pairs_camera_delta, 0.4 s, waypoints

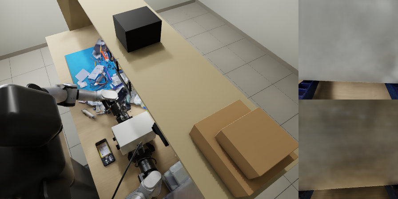R -75 290 1060, -39 -50 77, 91 -36 22, 103. L -115 230 1099, 52 85 -12, -83 47 -30, 102. Camera 1060, 1 -55 -83

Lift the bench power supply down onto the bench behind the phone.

R: position x=+0 y=+5 z=+0 rotation rx=-2.1 ry=-0.8 rz=-0.8 grip=+1 | L: position x=-6 y=+1 z=+5 rotation rx=+1.3 ry=-1.0 rz=+2.3 grip=+1
